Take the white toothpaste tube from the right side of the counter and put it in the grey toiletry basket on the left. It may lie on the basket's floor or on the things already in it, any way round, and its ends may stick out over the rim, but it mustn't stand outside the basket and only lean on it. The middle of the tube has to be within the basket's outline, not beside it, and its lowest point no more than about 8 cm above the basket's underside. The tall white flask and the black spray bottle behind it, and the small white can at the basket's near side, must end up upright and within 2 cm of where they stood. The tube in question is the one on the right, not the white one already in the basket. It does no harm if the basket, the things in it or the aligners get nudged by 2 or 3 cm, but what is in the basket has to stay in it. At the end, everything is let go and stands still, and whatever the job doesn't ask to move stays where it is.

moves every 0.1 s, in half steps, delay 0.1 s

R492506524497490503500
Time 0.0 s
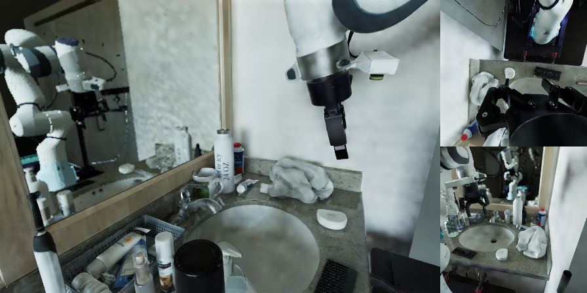C514 R567535363535593508458523412087e642454293

R481514549496478508500
R464528595493458515493
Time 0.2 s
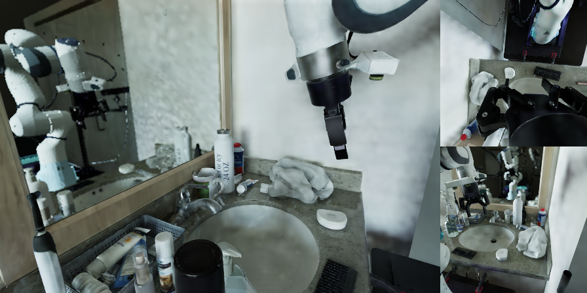C514 R566536364534594508459522411087e641454293

R452538635491442518493
R445544657488432521490
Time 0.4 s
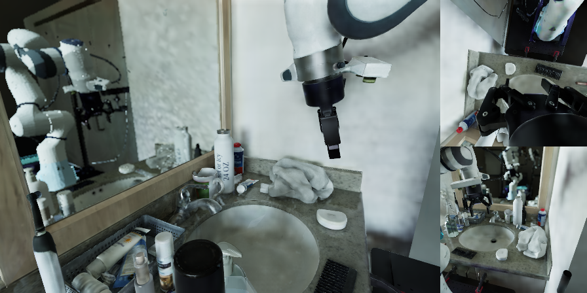C514 R563538371529595510468519407083e640453295

R440546667488428521500
R432544670488424521491
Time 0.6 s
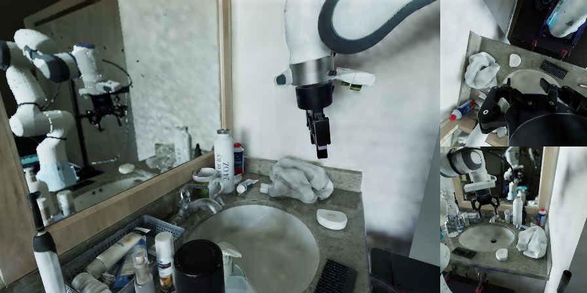C514 R559542384518598511487513402076e636452301

R429542673490424520495
R424542671490424520491
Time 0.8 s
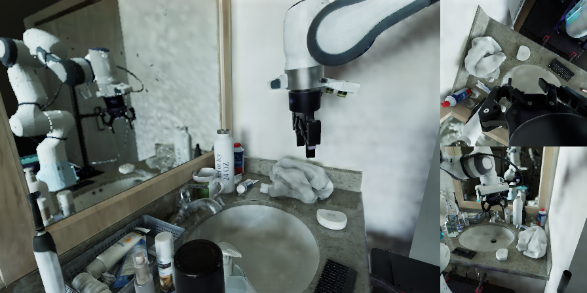C514 R555546397510599512506511401071e631450307

R422542669488424521500
R420548670488424521491
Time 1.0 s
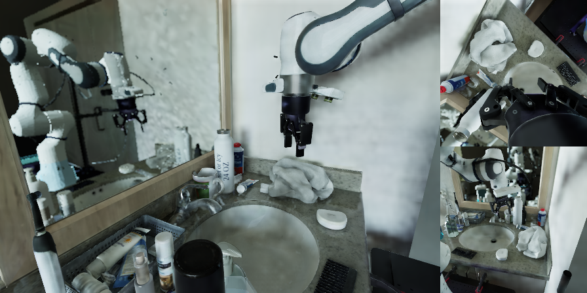C514 R552548405504599510519509402068e626450312

R420556672489424523500
R419572668491424522492
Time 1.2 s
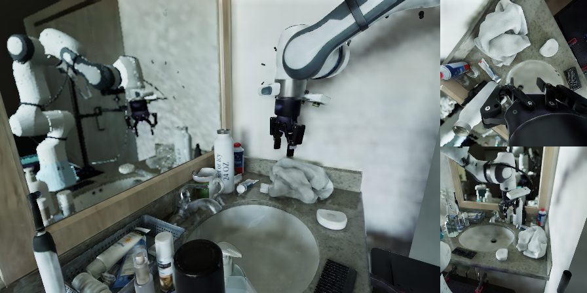C514 R547552416496600506537507407063e618450320

R420586666493424522500
R423608656496434518500
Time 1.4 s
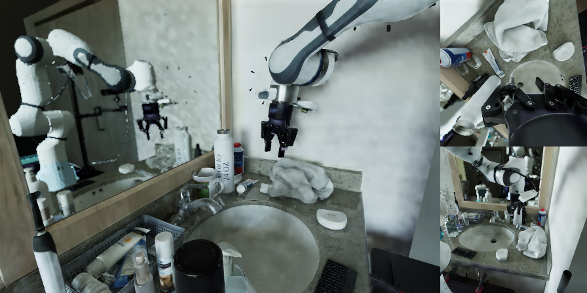C514 R541558429486599499557507418057e605454330

R429624648496444514500
R439616617496464508500
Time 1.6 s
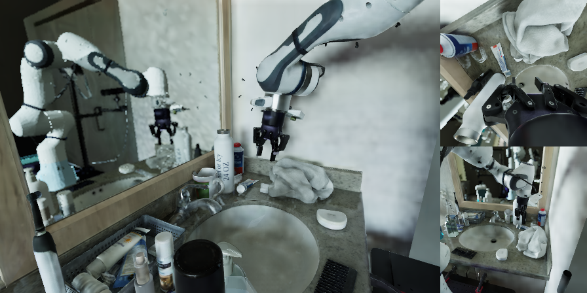C514 R537567439482598497568510427057e594459338

R448600588497478503500
R457570559497488503500
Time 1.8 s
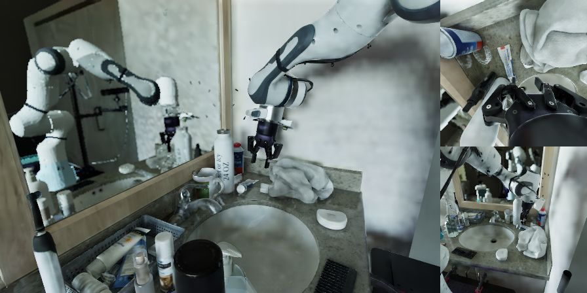C514 R534577446483598495572509431057e587466346

R464544542498492505500
R474516528498494505500
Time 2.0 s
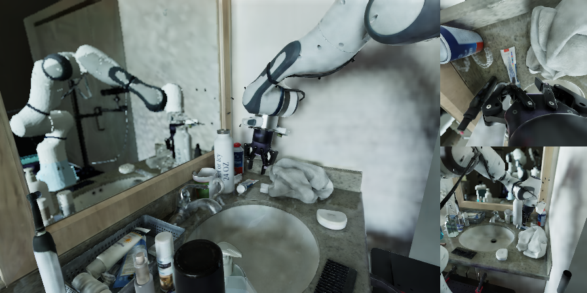C514 R532582448483598495573509432057e584469349

R481500519498496505500
R488492513498496505500
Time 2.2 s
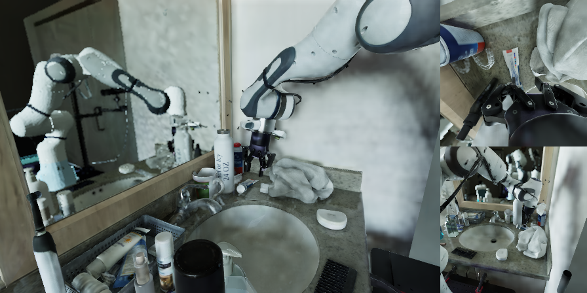C514 R531584451483598495573509433057e582472351

R489490506498496505500
R491490503498496505500
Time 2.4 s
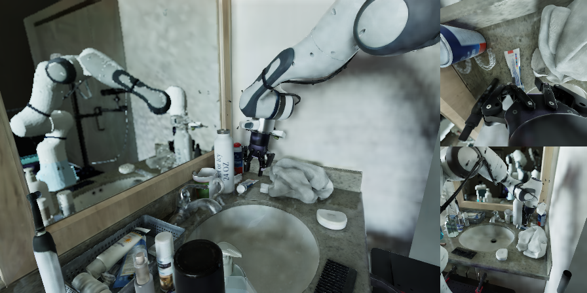C514 R531584451483598495574509433057e582472351

R491492503498498505500
R492494503
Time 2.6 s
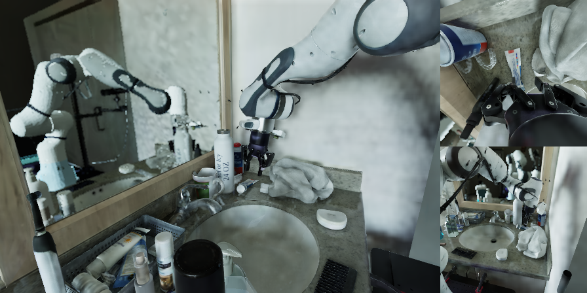C514 R530583451482598495574510433057e582472352

R496498501
hold
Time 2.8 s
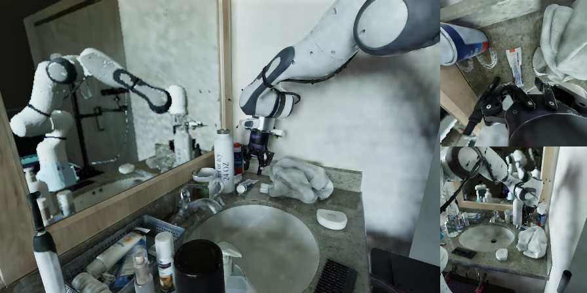C514 R530583451481598494574510433057e583472352

hold
hold
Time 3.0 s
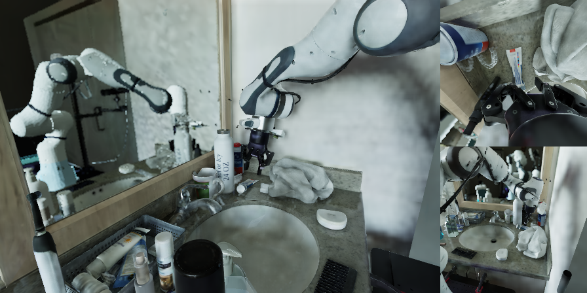C514 R529583451481598494574510434057e583472352

hold
hold
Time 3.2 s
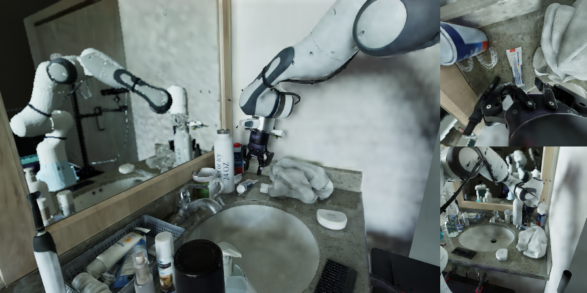C514 R529583451481598494574510434057e582473352

hold
R494506506498496501500
R487512511496490499500
R478526516491484499500
R474538522489480498500
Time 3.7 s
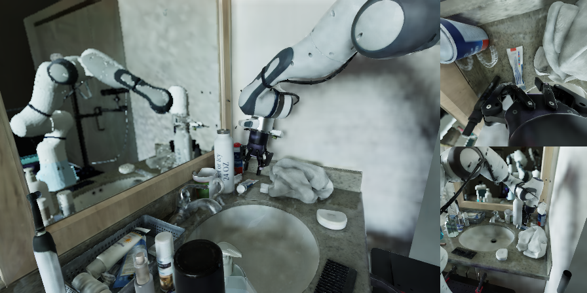C514 R528584451481598491577509436057e582474354

R474552524490482497500
R478560522493484498500
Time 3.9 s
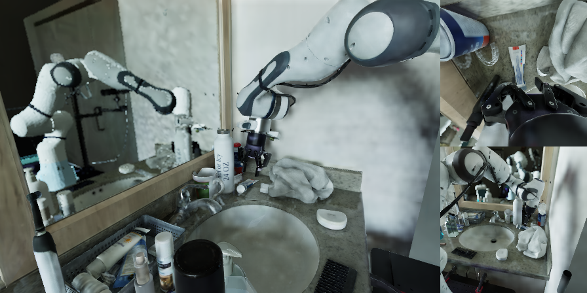C514 R526586452482598487580506440057e580478357

R485564518496490499500
R489562512497494499500
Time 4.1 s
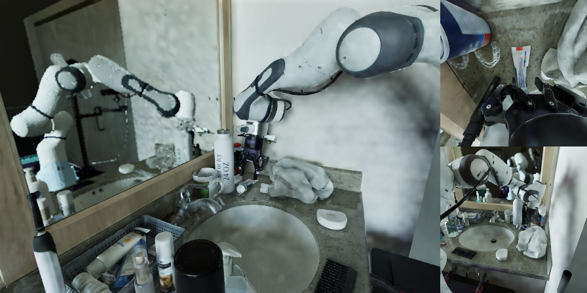C514 R525590453483597485581506442057e579481359

R493546509
R494530506
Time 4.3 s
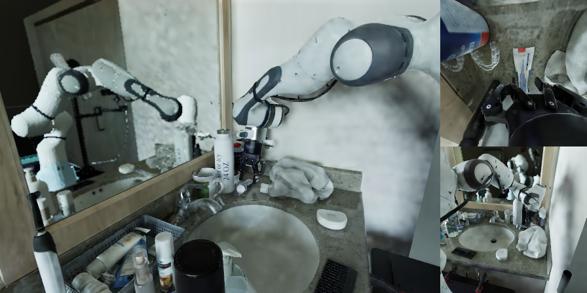C514 R525595453484597484582504443057e578484361

R494516508
R496510508
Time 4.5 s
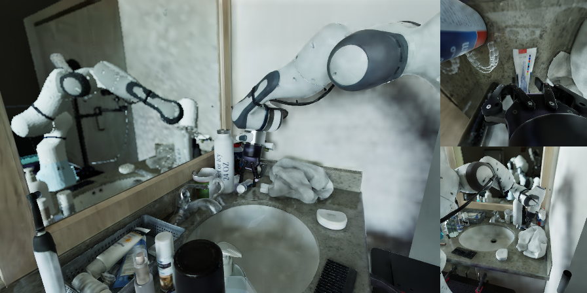C514 R524598453484597483583504444057e577486362

R496504508503500501460
R498504507503500501460
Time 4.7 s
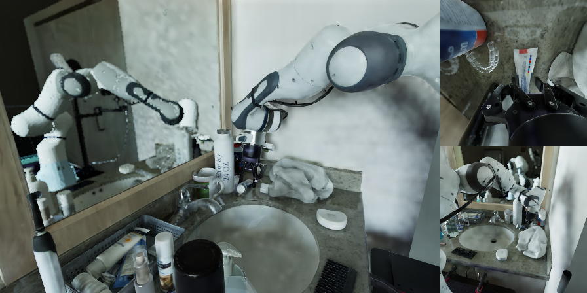C514 R524598453484597483583504444054e577486363

R498502507503500501460
R498502507503500501460
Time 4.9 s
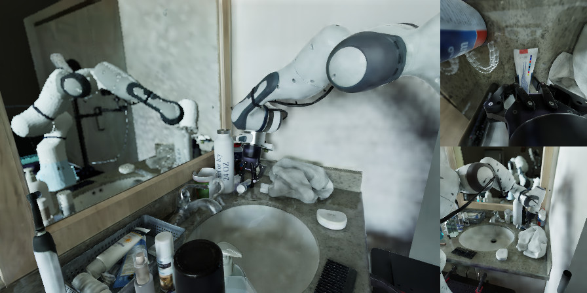C514 R524598453484597483583504444039e577486363

R498502507503502501465
R498502507503502501467
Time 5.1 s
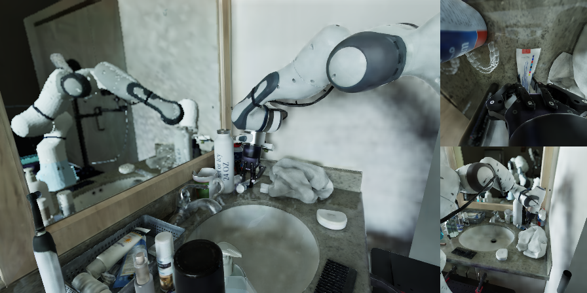C514 R524598454484597483583504444032e577486363

R498502505503500501468
R499504504503500501468
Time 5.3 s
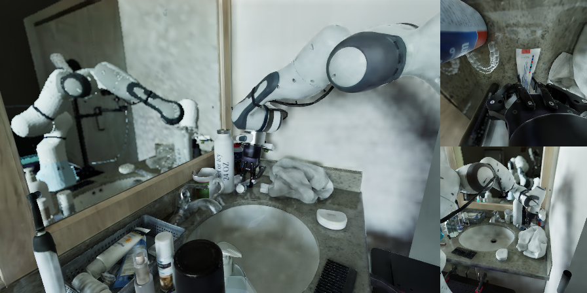C514 R524598454483597483583505444032e577487363

R499502504502500499468
R499502504
R499502504
R499502504
R499502504
R501502504
R501502504
R501502504
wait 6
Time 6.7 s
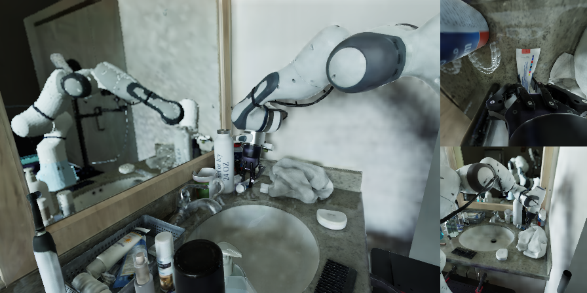C514 R524598454483597484583505444032e577487363

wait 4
R506486500
R510468499
R521420495
R531372487
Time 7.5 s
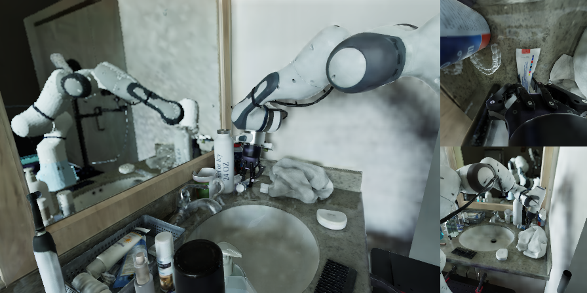C514 R524598456484597485583505444032e578486363

R544334461
R551312435494500502490
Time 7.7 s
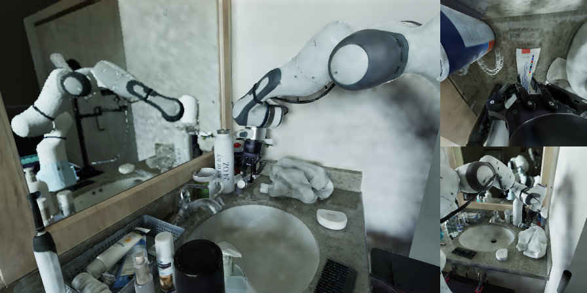C514 R526592458484598487583506444032e579484362

R563324395492500503490
R572344360490500501490
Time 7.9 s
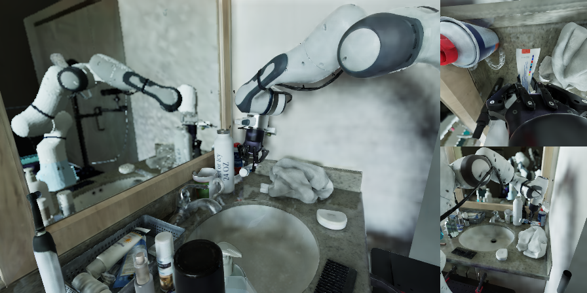C514 R528579458484598489583507444032e582478359

R550380321487500500490
R526406296487500500490
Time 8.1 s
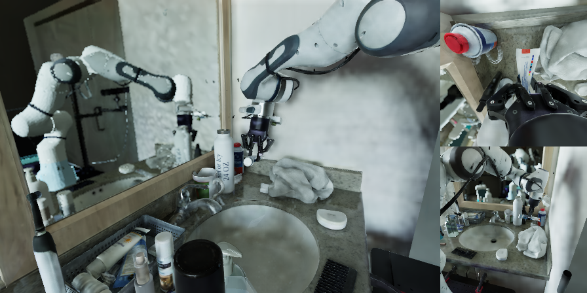C514 R533566452484598489582507444032e588469351

R486436285487498500490
R457456286490498501490
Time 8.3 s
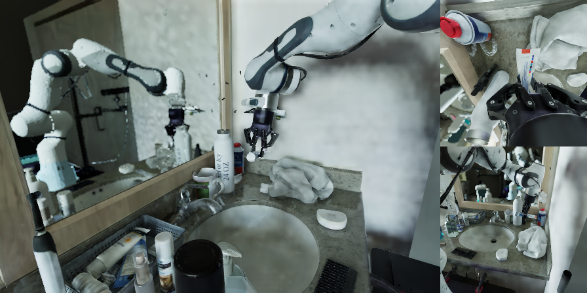C514 R532561440484598487583506444032e592463344

R434474301492498501490
R422486315
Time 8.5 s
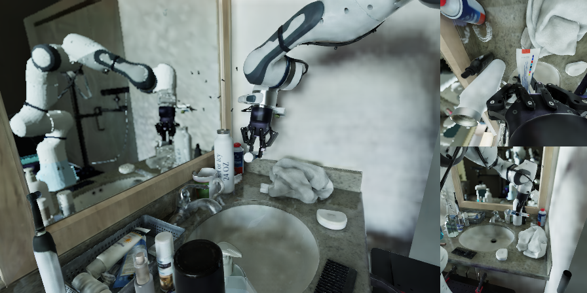C514 R525559427484598486583505444032e594459338

R417490330
R414490339496498501490
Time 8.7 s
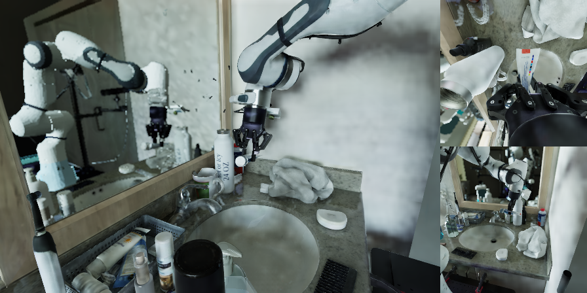C514 R519559419484598485583505445032e595457335

R411490349
R411488355497498499490
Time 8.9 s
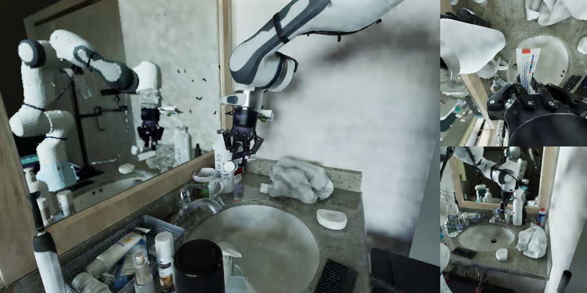C514 R508559406484597485584505445032e594456331

R407488363
R406488370497498499490
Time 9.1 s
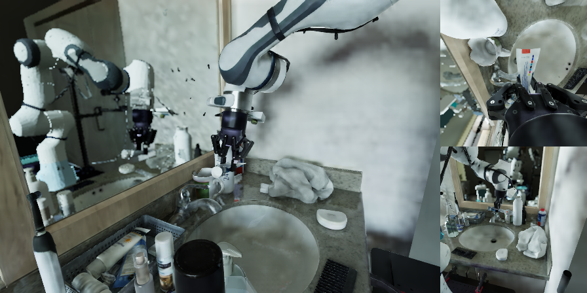C514 R499559397484597484584505446032e593456329

R401488376
R396490384
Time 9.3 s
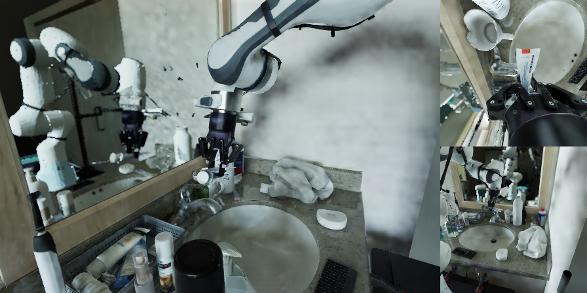C514 R492558390484597484584505446032e592456328

R389494390497498497490
R384496394
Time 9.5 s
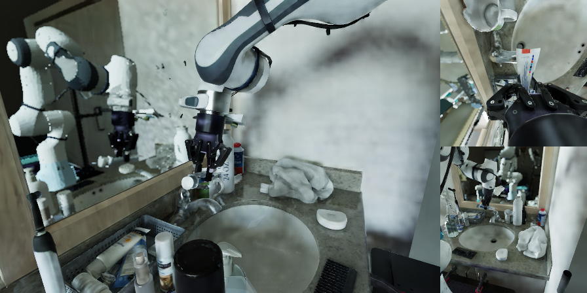C514 R484558381483597484584506447032e589457327

R381506397498496494490
R379514398498498494490
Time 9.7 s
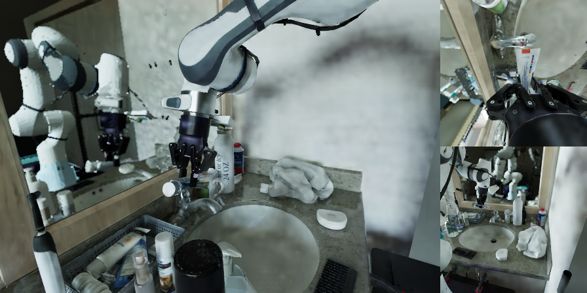C514 R472558371483597483585505447032e584459326

R385536401
R390554405
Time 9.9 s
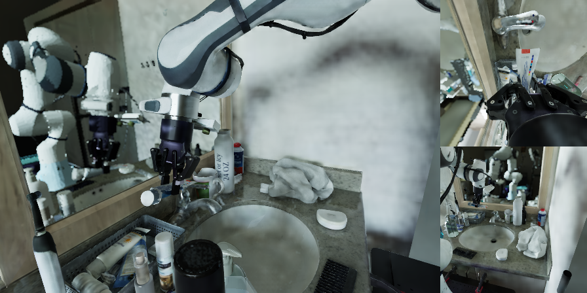C514 R462560363484597483585505448031e578462326

R417562425
R440564445
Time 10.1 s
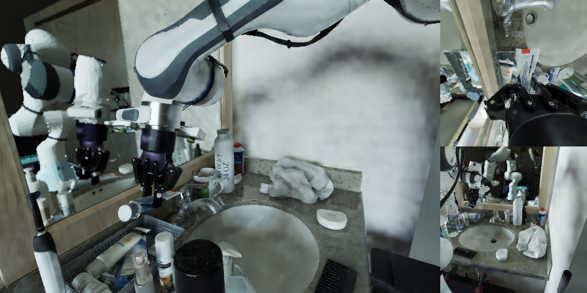C514 R454565356484597483585504448031e572466326

R464550464
R479534476
